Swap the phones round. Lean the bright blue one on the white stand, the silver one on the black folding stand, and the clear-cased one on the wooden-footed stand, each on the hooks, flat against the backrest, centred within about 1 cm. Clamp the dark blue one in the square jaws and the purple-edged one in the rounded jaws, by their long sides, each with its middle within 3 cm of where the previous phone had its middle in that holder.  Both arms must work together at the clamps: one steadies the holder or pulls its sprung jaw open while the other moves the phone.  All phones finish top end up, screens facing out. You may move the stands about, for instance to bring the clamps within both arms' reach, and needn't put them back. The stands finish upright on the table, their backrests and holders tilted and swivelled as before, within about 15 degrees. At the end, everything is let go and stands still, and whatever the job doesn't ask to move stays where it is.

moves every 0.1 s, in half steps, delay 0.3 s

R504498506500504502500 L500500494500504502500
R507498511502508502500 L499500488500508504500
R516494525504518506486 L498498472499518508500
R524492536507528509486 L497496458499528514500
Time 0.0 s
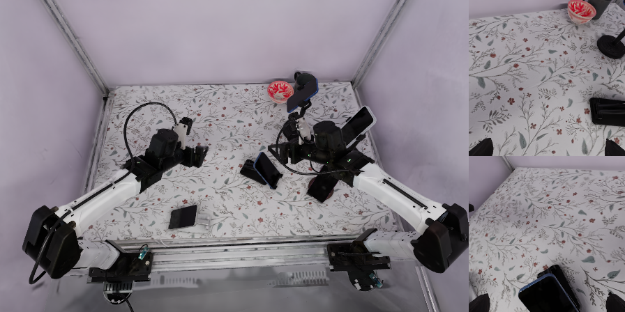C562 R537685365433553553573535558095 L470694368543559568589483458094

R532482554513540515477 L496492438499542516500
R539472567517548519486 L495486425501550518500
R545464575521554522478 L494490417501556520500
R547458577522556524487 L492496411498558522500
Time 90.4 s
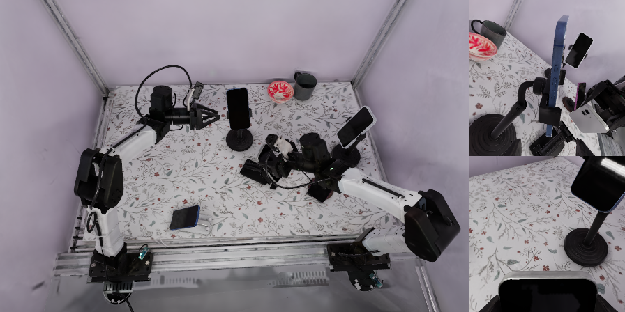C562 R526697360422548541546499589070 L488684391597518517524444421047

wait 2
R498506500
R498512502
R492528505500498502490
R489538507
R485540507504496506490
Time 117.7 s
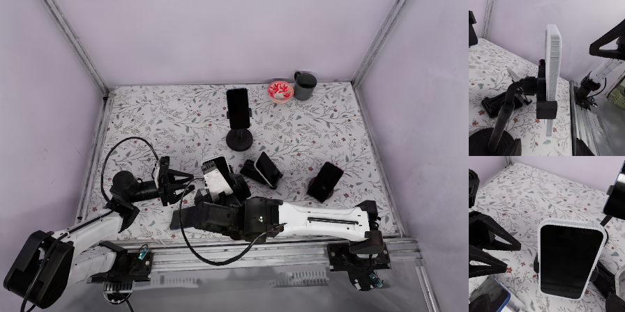C562 R487671324465555575588491547094 L472688331597503522522461411047

R522462534532526506500
R520456533528522508500
R518454533526520508500
R516456533524518506500
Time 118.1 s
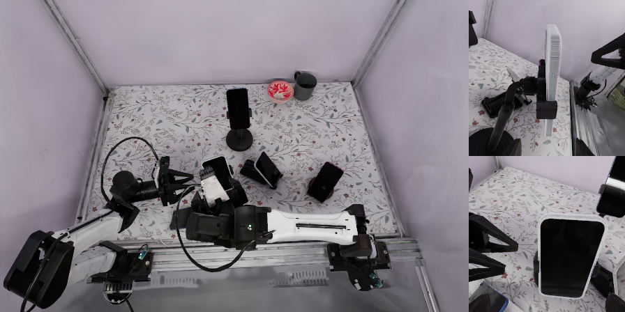C562 R487673323472551581591488539094 L472688331597503522522461411047

R516456533524518506500
R514458531524516506500
R514464529522516504500
R514470525518512501500
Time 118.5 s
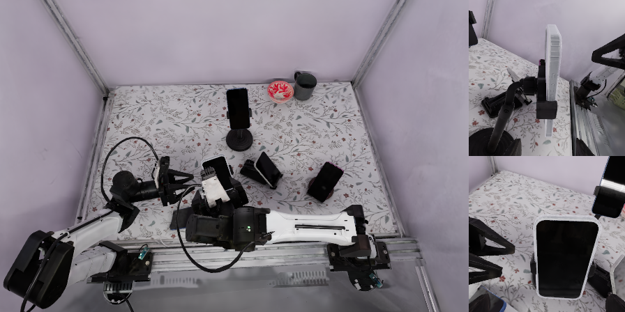C562 R487672323473549583592488537094 L472688331597503522522461411047

R511476521516510501500
R511484515512508501500
R509490511508506501500
R505494508
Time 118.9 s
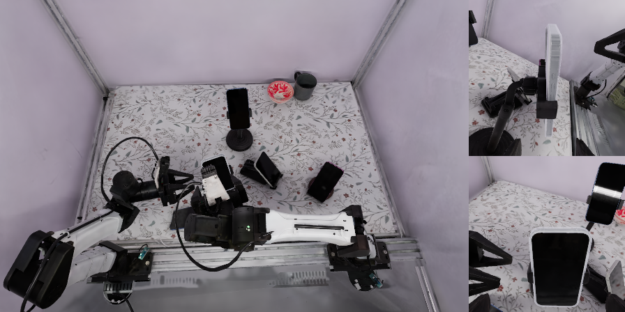C562 R487669324475544586593488534094 L472688331597503522522460411047

R504498506
R502502504
hold
hold
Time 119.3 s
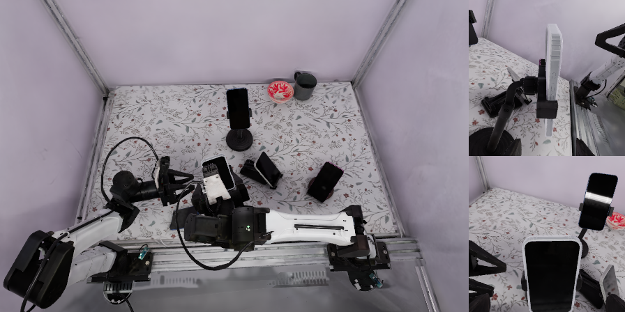C562 R488667326477540589594487530094 L472688331597503522522460411047

hold
R498502498
R498502498
R498502498
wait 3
R498502498
hold
R498504504 L504500500
R497506510498498498500 L510500503
R496512526498496498500 L524498508
R493518540496496498500 L535494511500498500500
R490518549496494498500 L541488513
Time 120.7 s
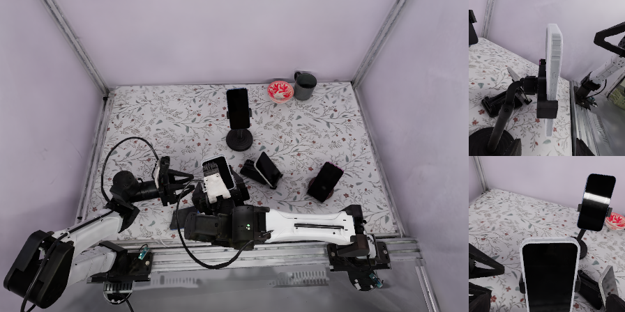C562 R489667327478539589595487529094 L472688331597503522522460411047

R488500549496494504500 L539474519506494496500
R487492539498492506500 L532468522508494495500
R490484521500492506500 L523466522508494495500
R491482515500492506500 L517466519509496493500
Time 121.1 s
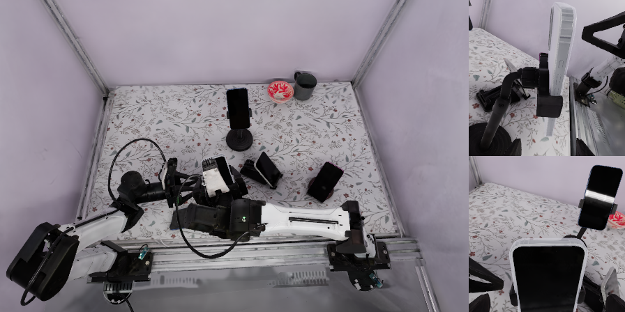C562 R488673333480541589595484528094 L476692330597507521522457413047

R491480513500492506500 L513464515511496493500
R493480516500494506500 L513466511511498493500
R497482518500494506500 L513464509511500493500
R497484516500494504500 L513462511511500493500
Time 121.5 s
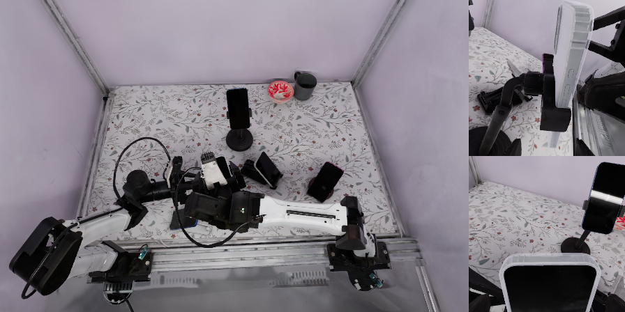C562 R486675338479542588594485530094 L479692332597508524525456414047

R497486514500494504500 L511462511511500493500
R495482512500494504500 L511462509511500493500
R497480508500496504500 L510464507511500493500
R498480504500496504500 L510464507511500493500
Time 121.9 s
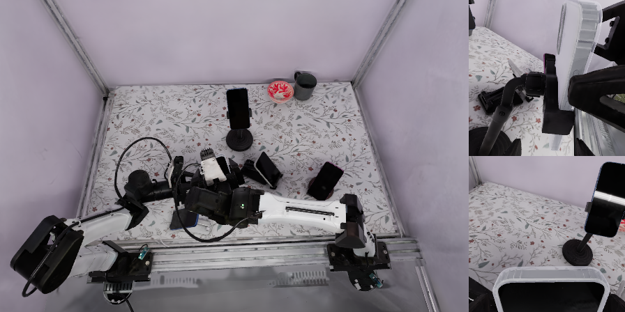C562 R486676341478542588594485530094 L480692333597508524525456414047

R498482500 L508464507511502493500
R498482498500496504500 L508468507511502493500
R498482498 L504478504506502494500
R498482498 L502490500
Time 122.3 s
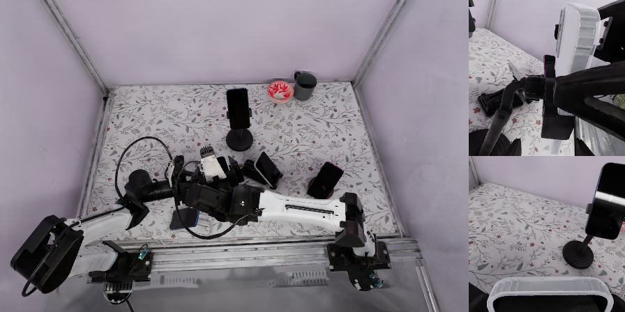C562 R485676342478542588594485530094 L480691333597507525525457414047

R500482500
R500482500
R502484500
R502488500
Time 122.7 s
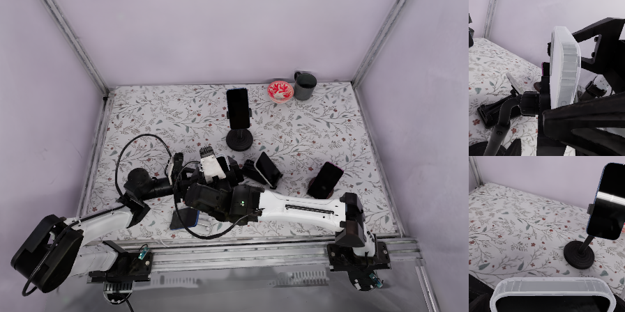C562 R485676342477542588594486531094 L481688334597503525524459412047

R502496500
hold
hold
hold
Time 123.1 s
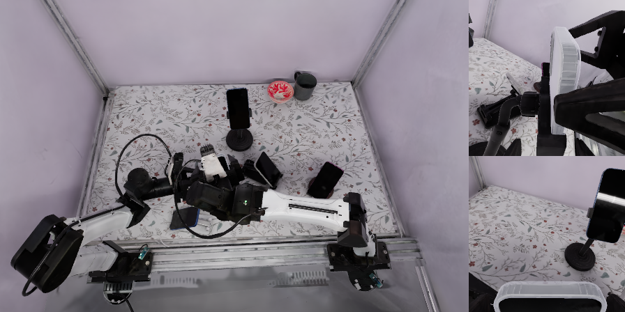C562 R485674342476542588594487532094 L481688334597503525524459412047

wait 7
R500502500500500500460 L500502500500500500460
R500502500500500500460 L500500500500500500460
R500500500500500500460 L500500500500500500467
R498500500500500500460 L500502502500498502477
R498500500500500500460 L498502504500498502477
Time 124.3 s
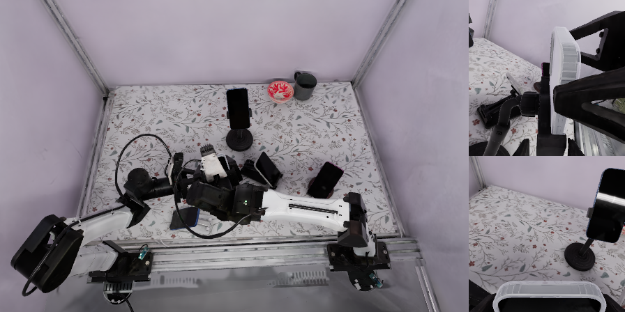C562 R485674342476542588594487532078 L481688334597503524524459412029

R498500500500500500460 L500502502500498502477
hold
hold
hold
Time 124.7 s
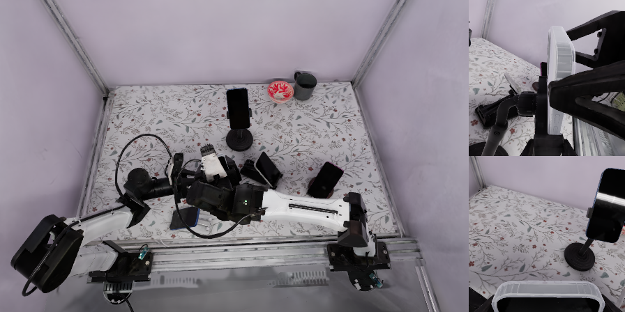C562 R485674342476542588594487532075 L481688334597503524523459412024

hold
R506500504502502498490 L498504500
R511500509504504494490 L498506500
R523498516507506488490 L494508500498498502490
R534496522509510483490 L488512499496498502490
R544496527512512479490 L480516497
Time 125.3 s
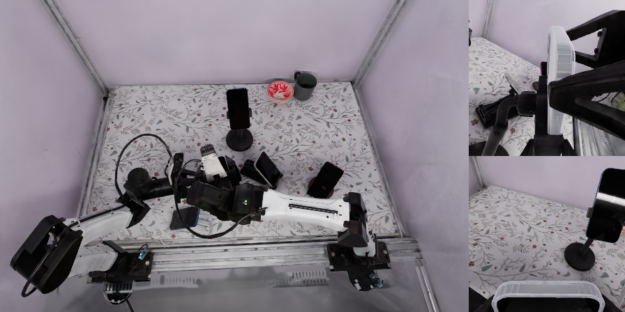C562 R485674342476542588594487532075 L481688334597504524523459412024

R554494532514514475490 L474520492494500502490
R558494534514514473490 L467522488494500502490
R562492536514516471490 L459524485494500502490
R568494537512512471490 L459526485494500502490
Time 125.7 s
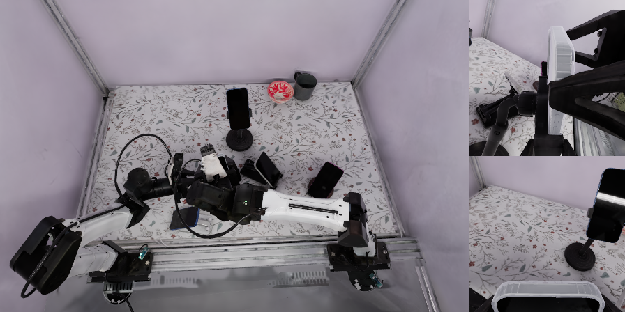C562 R485674342476542588594487532075 L481688334597504524524459412024

R574494537512510471490 L461526483494502502490
R576496535508502474490 L469526486494502502490
R576498535504494476490 L475524488494502502490
R574500535502488478490 L479524488494502502490
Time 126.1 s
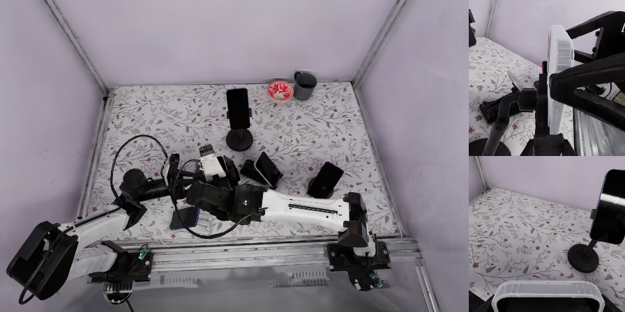C562 R484674342473541587594489534075 L478688333597504525524459412024

R572504535501486480490 L481524491494500502490
R570506535501486480490 L484524493494500502490
R568506537501486482490 L486524493492500501490
R562508536503490482490 L496520496494500502490
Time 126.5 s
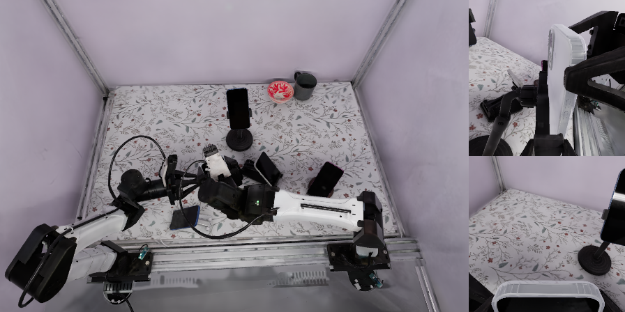C562 R484673341461542582589496545075 L477688332597504525524460412024

R558508534503492482490 L504518498494500502490
R552508534505498482490 L516516503
R548510531505500484490 L526512508
R540508529505502486490 L529510510
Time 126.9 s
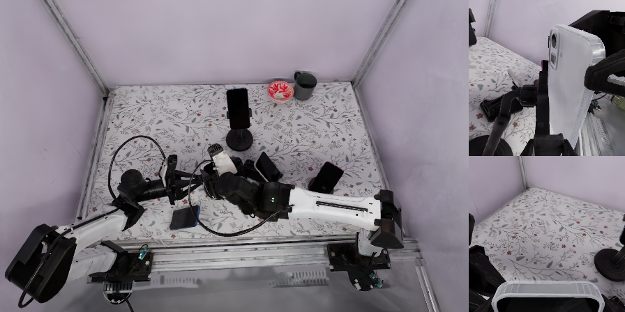C562 R485673339447542573582503558075 L477688332597504525524460412024

R532508524503500490490 L529508510496500500490
R523504516502496494490 L522506506
R514502507500492500490 L516506503498500498490
R502498498500490502490 L510504503
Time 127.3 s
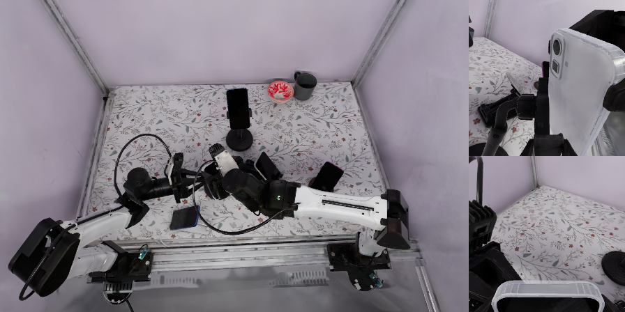C562 R485673338439543567576506565075 L481687334597505525525460412024

R493496491498488504490 L508502503500502498490
R485492487500490506490 L506502502
R481490483500490506490 L506502500
R483486481500494506490 L504502500
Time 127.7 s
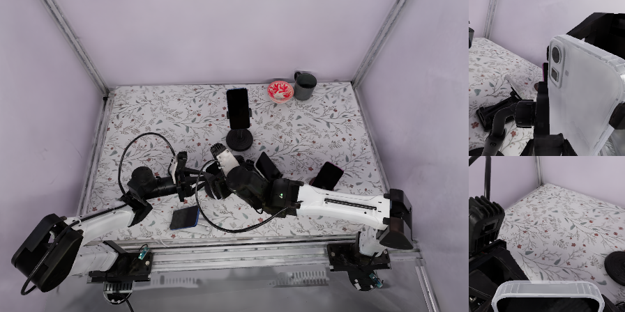C562 R486673338437544564574506567075 L483687335597505526525459412024

R483484479500494506490 L504502498
R488478471502496506490 L504502498
R489472463501496508490
R488468465501496510490
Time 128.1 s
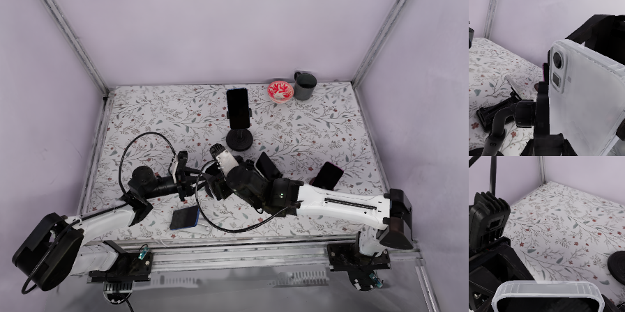C562 R485674338436545562572507569075 L484687335597505526525459412024

R494464470501500510490
R500458478501502512490
R503454480503504512490
R504448478503504514490
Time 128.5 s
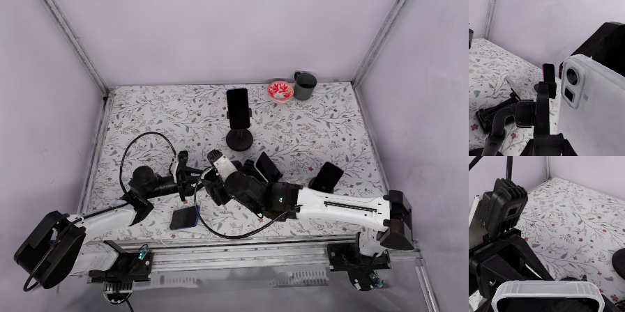C562 R484675333435547560570506571075 L484687335597504525525460412024

R503446482503504514490
R503444484503504514490
R505444484503504514490
R503444486505504516490
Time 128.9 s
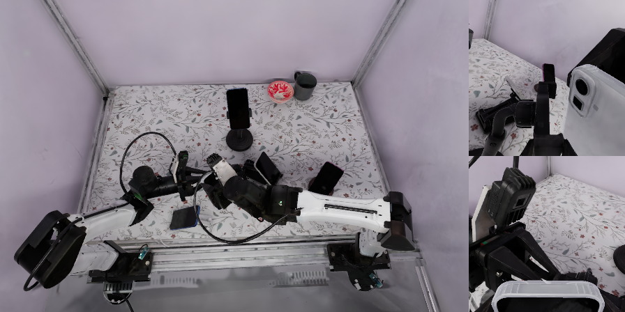C562 R484676331436548560570505571075 L484687335597504525525460412024

R501442490505504516490
R498442494505504518490
R498446496503504516490
R498448498503504516490
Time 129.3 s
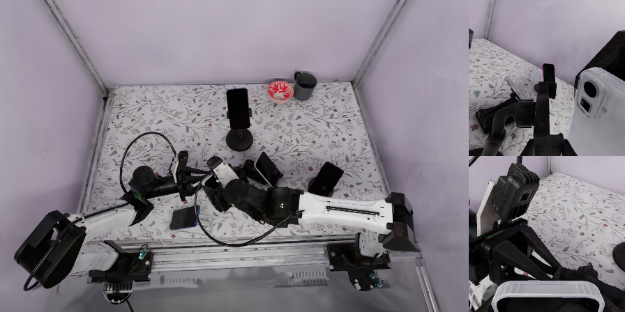C562 R485676329436549560570505571075 L484687335597504525525460412024

R498448496503504516490
R498450498503502516490
R496456498503502514490
R494468500503500510490
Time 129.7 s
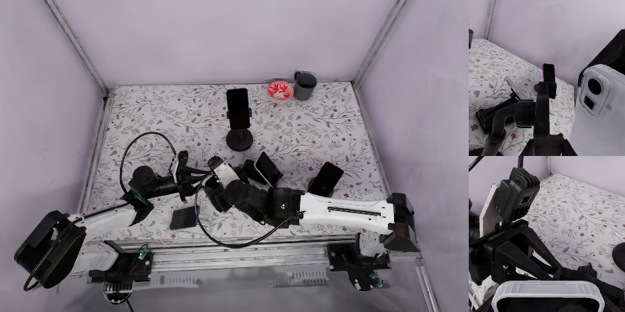C562 R485675329436548560570505571075 L484687335597504525525460412024

R492484501502500506490
R494498500
R496506500
R496508500
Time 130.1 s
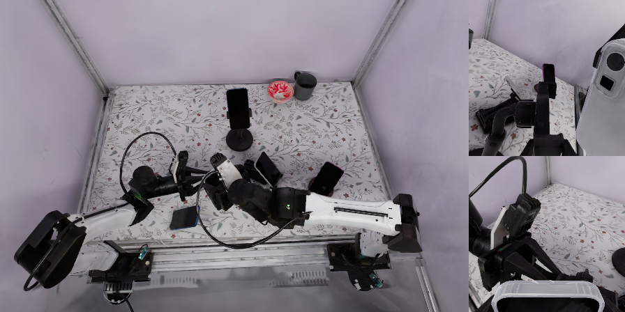C562 R486669328434544561571508570075 L484687335597504525525460412024

R496508500
R498508500
R498508500
R498508500
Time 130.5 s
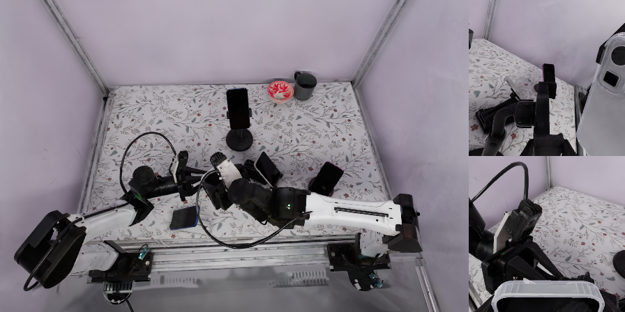C562 R485668328434542562571509570075 L484687335597504525525460412024

R498508500
R498508500
R498508500
R498508500
R498508500
R498508500
R498508500
R498508500
R506506498496502500490
R514504497492504499490
R540504503482510497490
R566504509474516496490
R591504518466524494490
R608494528464528495490
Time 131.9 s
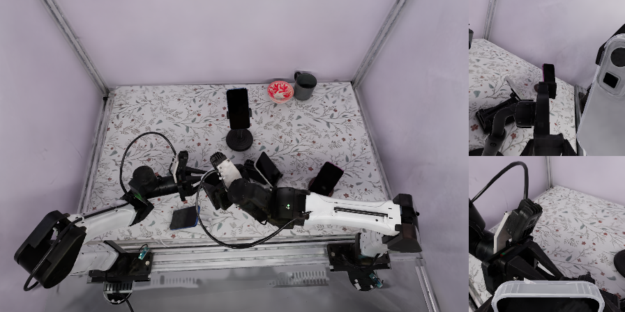C562 R485668328434543561571510570075 L484687335597504525525460412024

R602486531468528498490
R600494537470526496490
R593508539468526494490
R591520541469524490490
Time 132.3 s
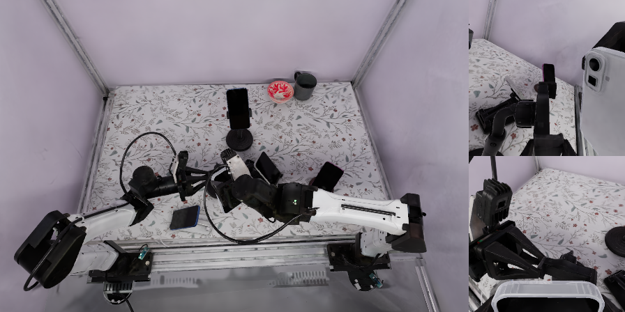C562 R492672330440552560576515563075 L484687335597504525525460412024

R593524545469526490490
R591524545469524492490
R591524543468524494490
R589524544468526494490
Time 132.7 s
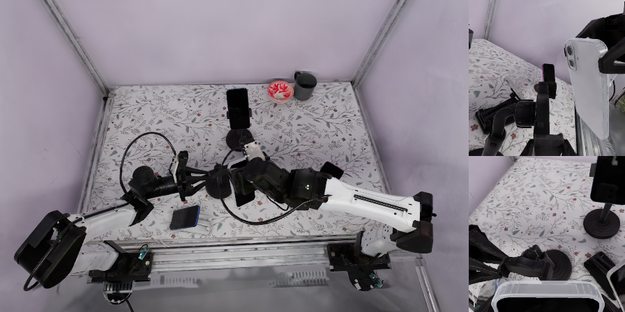C562 R505673339451563560585521548075 L484687335597504525525460412024

R587528542470526494490
R585530540468524494490
R581536540468524494490
R581542540466526494490
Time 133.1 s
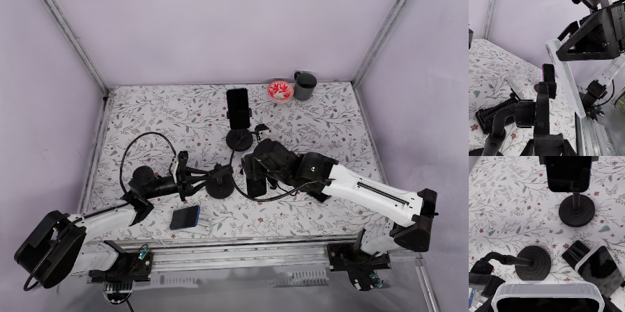C562 R515678347460571557591523535075 L484687335597504525525460412024

R576548535467524492490
R574556533467526490490
R574562531465526489490
R572558527467526490490
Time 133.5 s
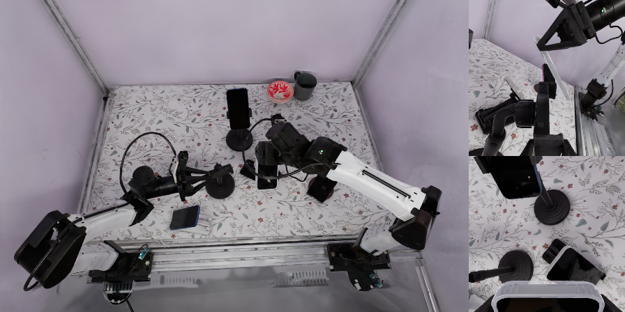C562 R526681356468578554595526519075 L484687335597504525525460412024

R574556527467526492490
R576556525467528492490
R575556523465528491490
R579558522465528491490
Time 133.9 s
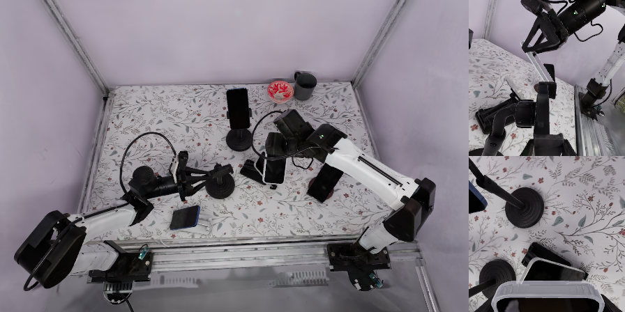C562 R537689366478586546597525501075 L484687335597504525525460412024

R579560520465528491490
R581560516464528493490
R581560514462528493490
R579560512464528495490
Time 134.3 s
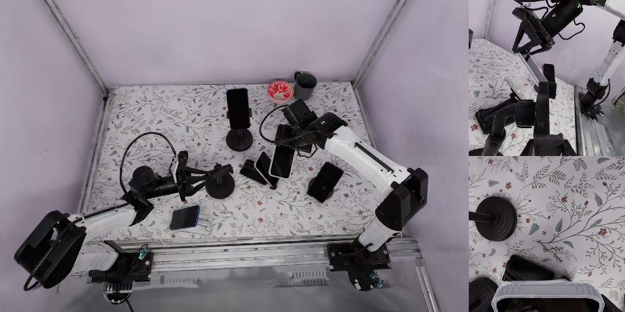C562 R547697374485591539596522485075 L484687335597504525525460412024

R580560510462528495490
R559544494468520496490
R557544494468520496490
R559548494468522496490
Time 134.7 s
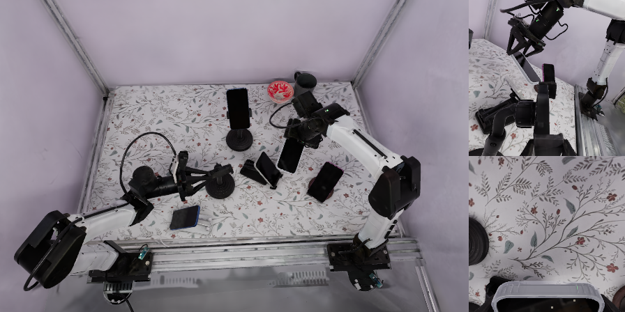C562 R558705382492595530593518469075 L484687335597504525525460412024

R568556499466528498490
R559550490468524498490
R561552488468526496490
R557552488468524496490
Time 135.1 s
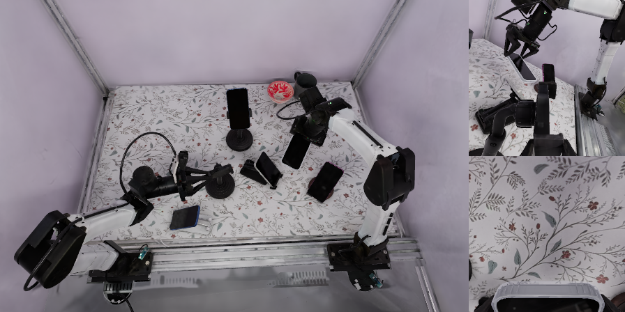C562 R565711387495597524589515458075 L484687335597504525525460412024

R557556492468526496490
R555568488466526498490
R558568480466526496490
R546554475470522498490
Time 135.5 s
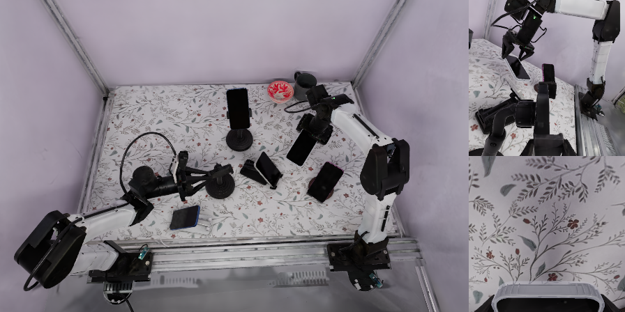C562 R573718392498598517584511447075 L484687335597504525525460412024

R528544470474514498490
R516536467478510498490
R513532465482506499490
R510526467484506499490
